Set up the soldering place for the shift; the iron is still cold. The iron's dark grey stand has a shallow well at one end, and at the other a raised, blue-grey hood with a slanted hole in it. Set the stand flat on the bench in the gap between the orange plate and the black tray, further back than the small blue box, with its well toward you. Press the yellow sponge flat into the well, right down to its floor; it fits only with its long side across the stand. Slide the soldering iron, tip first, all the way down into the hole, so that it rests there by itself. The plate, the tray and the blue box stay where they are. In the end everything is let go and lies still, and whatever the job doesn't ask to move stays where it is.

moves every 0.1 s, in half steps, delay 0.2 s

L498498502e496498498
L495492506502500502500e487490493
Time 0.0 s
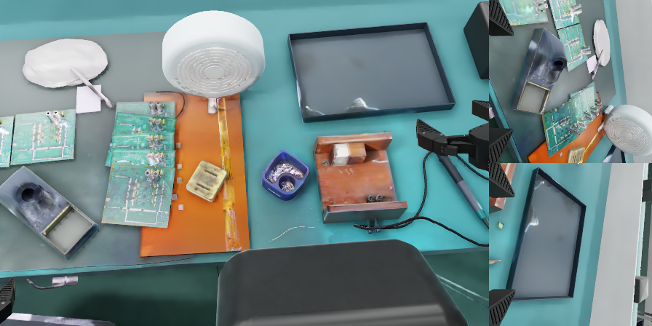C564 R588696373472558576594500535108e593688251 L399700303527558576595497468108e438678195

L489486509501500506500e473480485
L486482515501502508500e460468480
L488474523503504508500e446458476
L491472527503504508500e438446476
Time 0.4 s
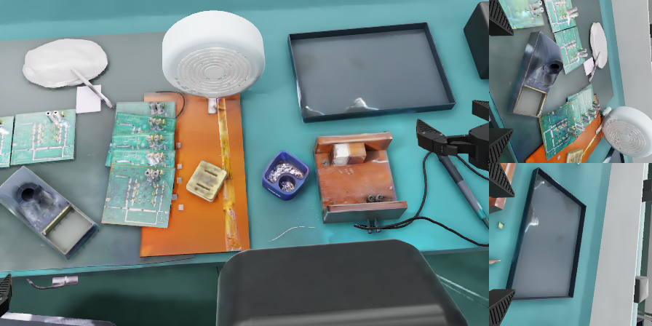C564 R588696373472558576594500535108e593688251 L397697305526558578595501468108e433674193

L495472532503504506500e434438477
L504474537e427430482
L512478541e425422490
L522484542498502498500e424418500
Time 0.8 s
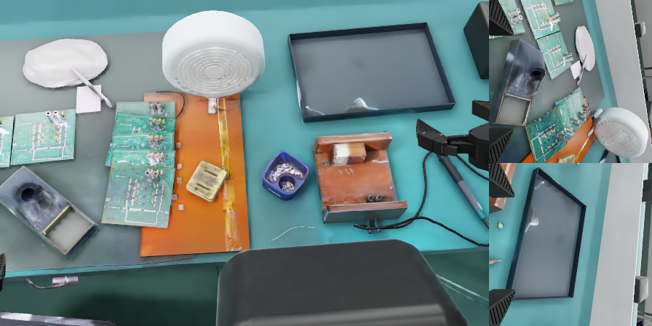C564 R588696373472558576594500535108e593688251 L396690313525555579594505466108e419662189

L534492546496502496500e425416510
L538506544491498491500e425418522
L546516539487498489500e430422535
L547530533485496488500e437428542
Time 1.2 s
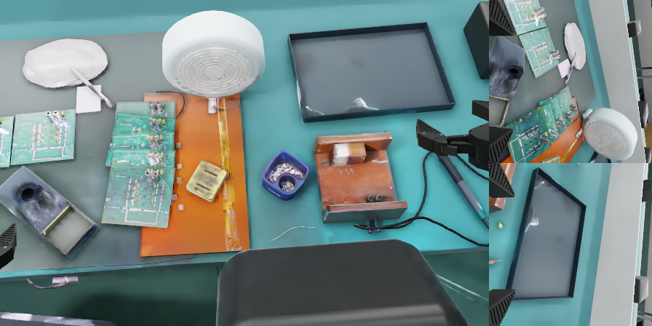C564 R588696373472558576594500535108e593688251 L403687324527556579594500467108e404647192

L549540527481494488500e443436548
L550550519479492488500e450444555
L549552511477492490500e458454556
L546556501477492490500e466464553
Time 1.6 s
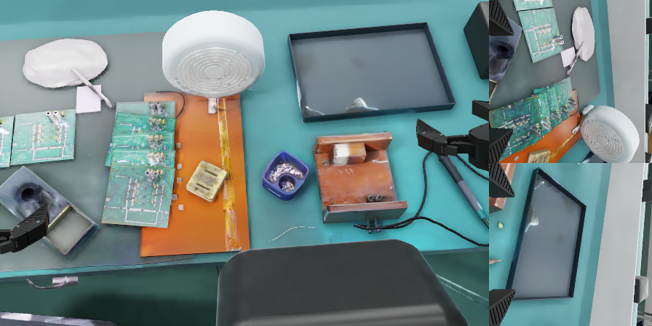C564 R588696373472558576594500535108e593688251 L413693331529562573595488473108e392634201

L541552496479494492500e473474547
L533546493481494494500e480482540
L525536493486496497500e487488531
L515522493492498499500e492492517
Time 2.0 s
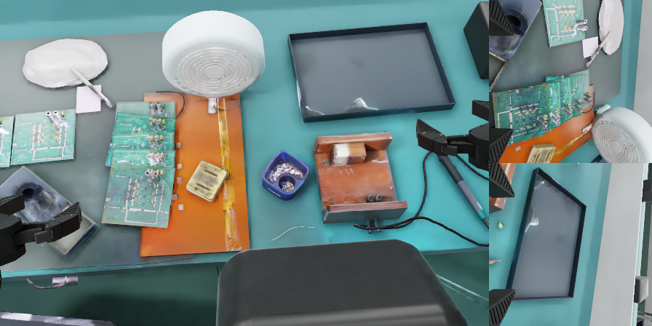C564 R588696373472558576594500535108e593688251 L422703331529570565596478481108e386627210

L504510496e497496508
hold
hold
hold
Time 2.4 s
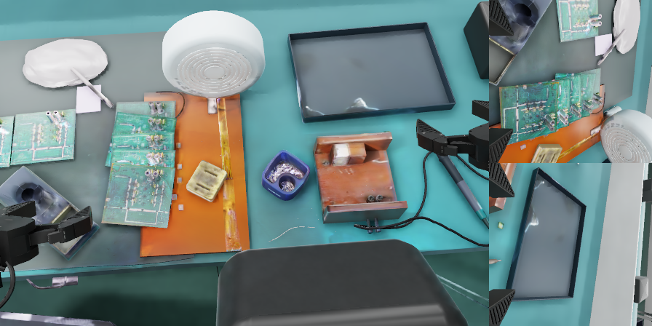C564 R588696373472558576594500535108e593688251 L423706330529572563596477482108e384626213

hold
L512502505496494500500
L521502508492488499500
L522498504494494497500
L521498506496494498500
L523502510492488499500
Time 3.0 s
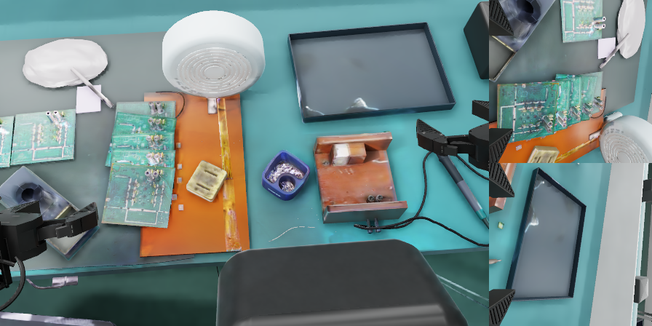C564 R588696373472558576594500535108e593688251 L426706331526574561596475489108e384626216

L533500511492486499500
L531498511492486499500
L521498506494494497500
L521498508496494500500
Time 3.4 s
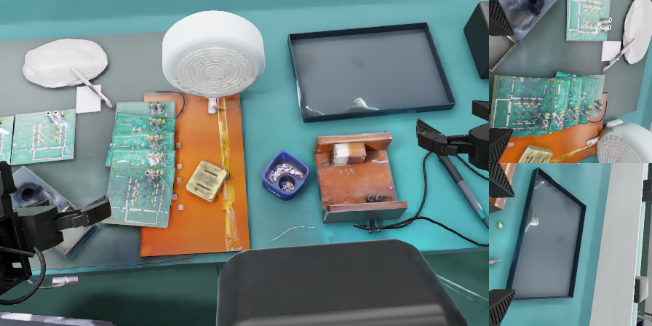C564 R588696373472558576594500535108e593688251 L430707333520578559597475501108e382627221

L523500510494486499500
L533500509492486497500
L531500509490488499500
L521498508494492499500
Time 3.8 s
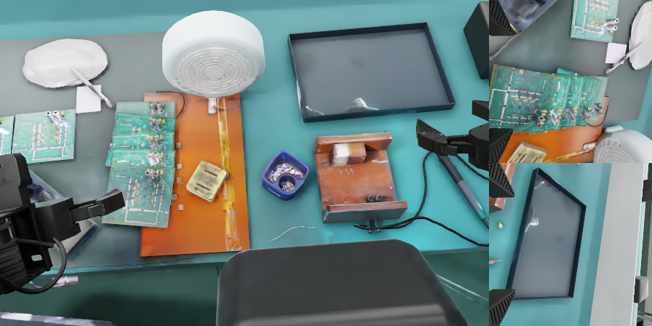C564 R588696373472558576594500535108e593688251 L435707335516581556596474511108e381627227

L521498508496492500500
L523502508492486499500
L533500509490486497500
L531500511492486497500
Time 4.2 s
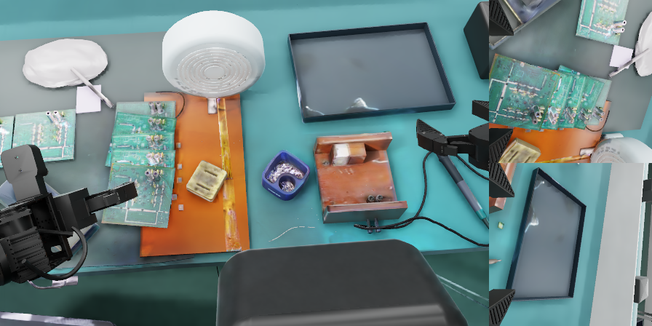C564 R588696373472558576594500535108e593688251 L439708336511584553595475521108e380627235

L521500508496492500500
L524502504494492499500
L525504507490488499500
L531502507490488499500
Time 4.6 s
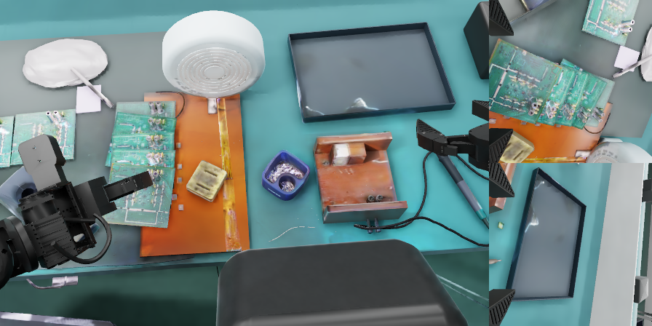C564 R588696373472558576594500535108e593688251 L443708338507587549592475530108e380626245

L529502509492486499500
L521500506494490499500
L522502504494492499500
L523502508492488497500
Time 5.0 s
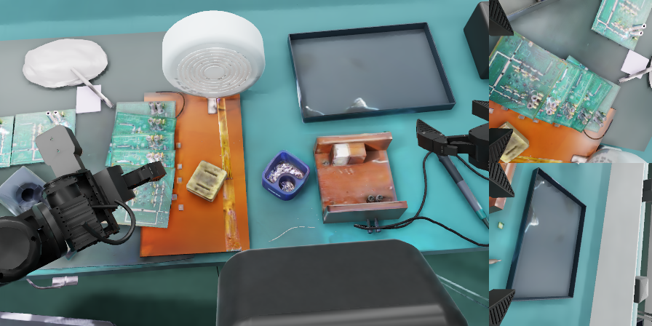C564 R588696373472558576594500535108e593688251 L449708340503590544589477540108e382626256

L529502511492486497500
L527502513492484499500
L519502508494490499500
L517502508494490499500
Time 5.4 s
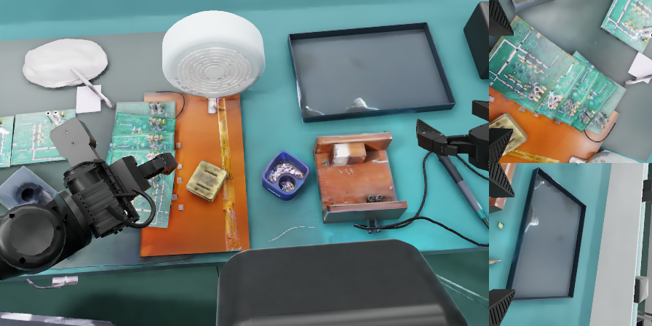C564 R588696373472558576594500535108e593688251 L454709342500592538584479551108e385625266

L519504510492486499500
L529504513492486499500
L527504513492486499500
L519502510494490499500
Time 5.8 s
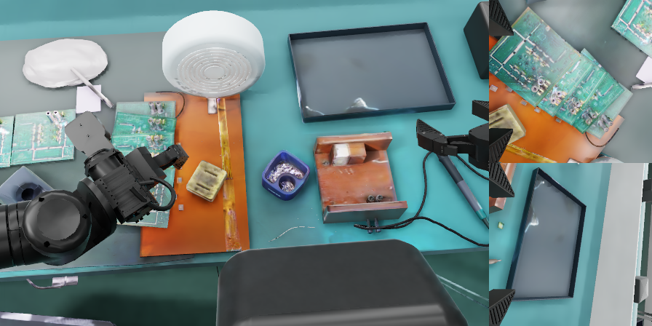C564 R588696373472558576594500535108e593688251 L458710343498594533579481559108e389626275

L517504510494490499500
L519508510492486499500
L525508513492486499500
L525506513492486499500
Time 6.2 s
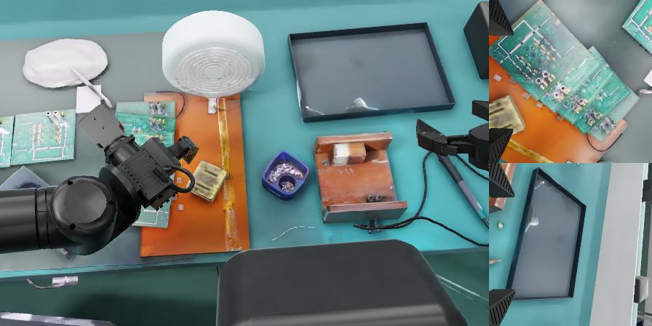C564 R588696373472558576594500535108e593688251 L463711345496596527573484566108e395627284

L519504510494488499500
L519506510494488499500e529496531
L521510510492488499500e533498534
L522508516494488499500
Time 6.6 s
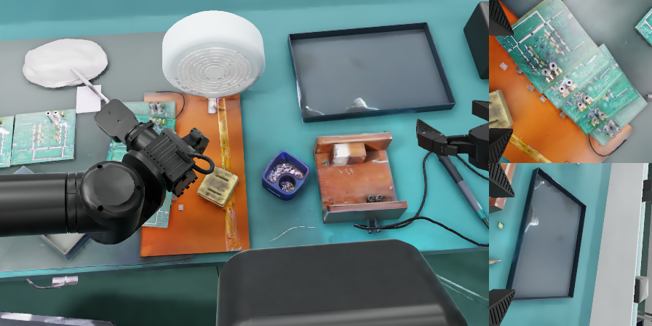C564 R588696373472558576594500535108e593688251 L467713346494598521566489574108e401628291

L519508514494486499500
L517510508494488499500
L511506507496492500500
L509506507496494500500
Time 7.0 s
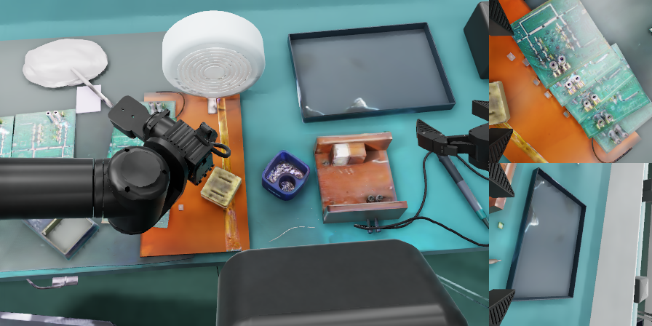C564 R588696373472558576594500535108e593688251 L472714348493599516560492580108e407629297

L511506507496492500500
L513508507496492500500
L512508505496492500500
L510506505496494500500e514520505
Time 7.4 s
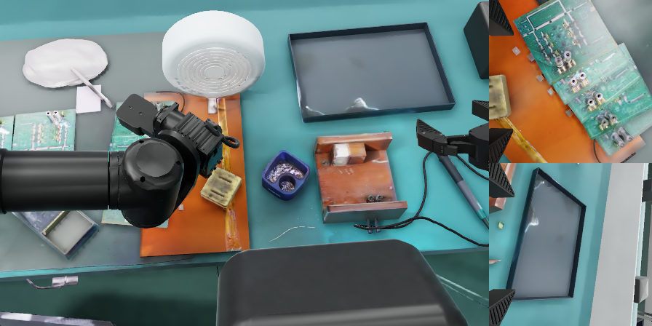C564 R588696373472558576594500535108e593688251 L474716349493599512556494583108e411631299

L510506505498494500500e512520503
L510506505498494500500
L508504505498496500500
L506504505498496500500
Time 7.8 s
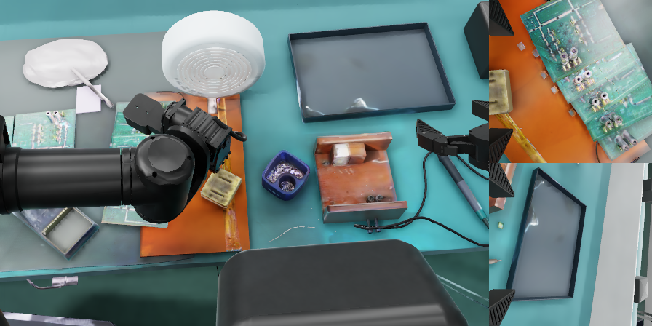C564 R588696373472558576594500535108e593688251 L476717350492599509552496585108e414633301

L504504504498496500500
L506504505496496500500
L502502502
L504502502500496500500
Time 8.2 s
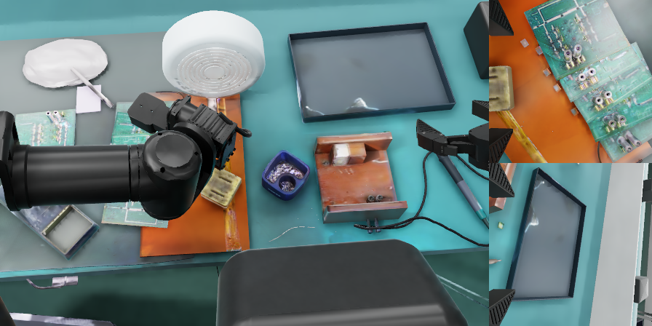C564 R588696373472558576594500535108e593688251 L478718350492599507550498587108e416634302

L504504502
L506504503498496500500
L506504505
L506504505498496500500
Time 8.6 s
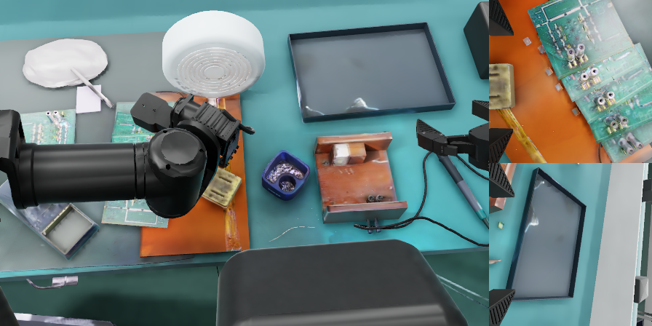C564 R588696373472558576594500535108e593688251 L479718351492599506548498588108e418635303

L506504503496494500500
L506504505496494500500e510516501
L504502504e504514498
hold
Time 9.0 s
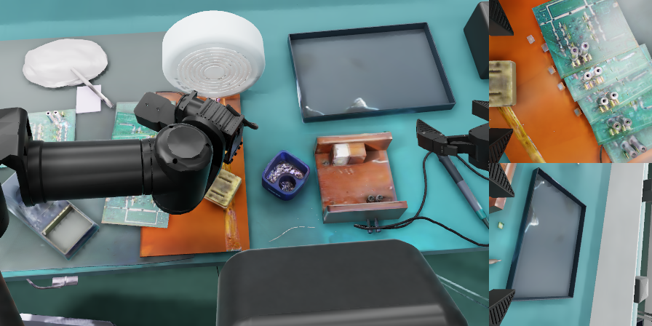C564 R588696373472558576594500535108e593688251 L480719351492600504545500589108e419636304

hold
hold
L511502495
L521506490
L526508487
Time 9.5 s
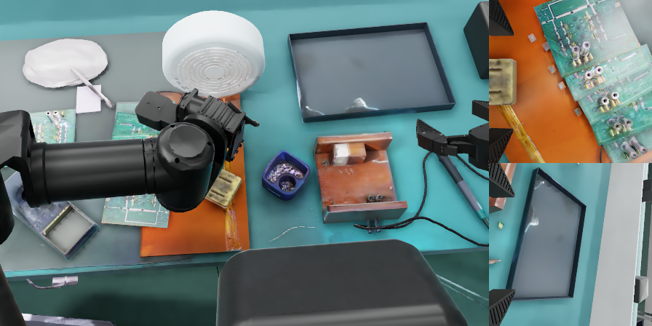C564 R588696373472558576594500535108e593688251 L481719351492600504545500589108e421638304

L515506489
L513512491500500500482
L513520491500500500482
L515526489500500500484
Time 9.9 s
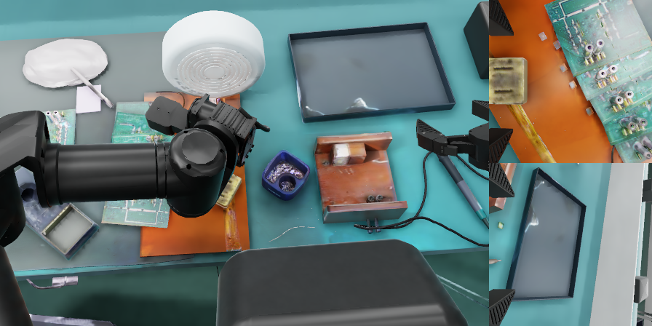C564 R588696373472558576594500535108e593688251 L485720349493600504545500589106e424639305

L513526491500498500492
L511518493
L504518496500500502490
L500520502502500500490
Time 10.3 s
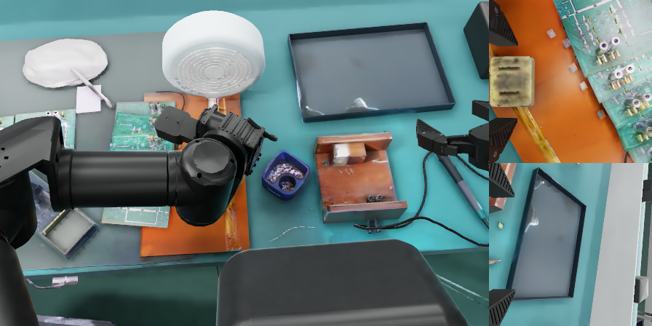C564 R588696373472558576594500535108e593688251 L488725347493600503545501589090e426642305

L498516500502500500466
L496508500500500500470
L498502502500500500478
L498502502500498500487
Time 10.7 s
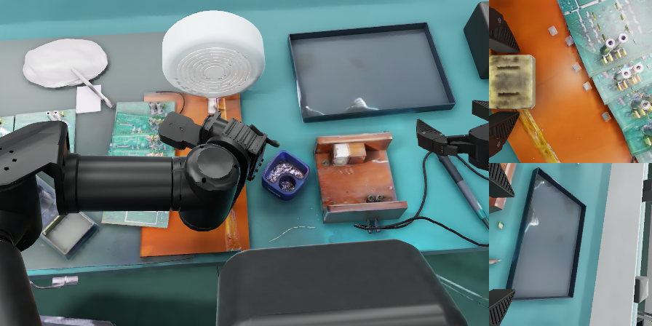C564 R588696373472558576594500535108e593688251 L488727347493600504545500589068e427643305

L498500500500498500487
L498500500500500500487
L498480500
L500460500
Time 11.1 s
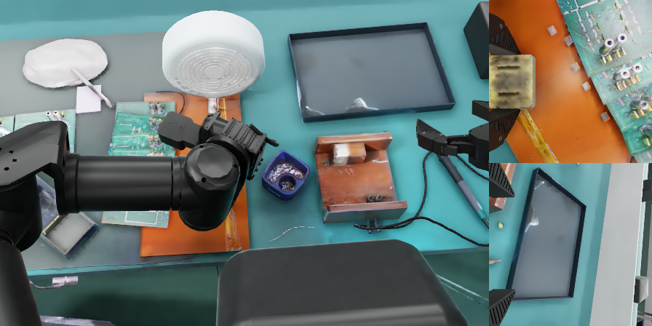C564 R588696373472558576594500535108e593688251 L488728348493600504545500589067e427642305

L502422504
L502398504
L501408508
L502432504
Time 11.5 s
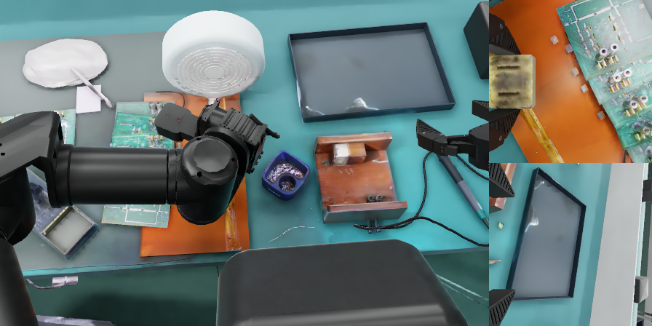C564 R588696373472558576594500535108e593688251 L488715347492600503545501589067e425637306

L500466500
L502486502
hold
hold
